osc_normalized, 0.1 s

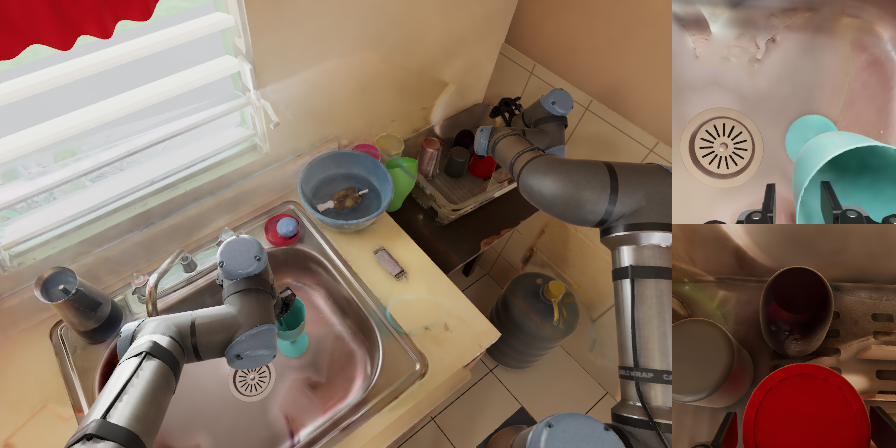R 659 -942 51, 42 0 -91, 1 -100 0, 88. L 499 -72 159, 1 -4 -100, 9 -100 4, 34. Camera 128 18 1050, 47 -33 -82, -57 -82 0

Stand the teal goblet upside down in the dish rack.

[0.000, 0.000, 0.000, 0.000, 0.000, 0.000, -1.00, 0.000, 0.000, -0.005, 0.000, 0.000, 0.000, 0.31]
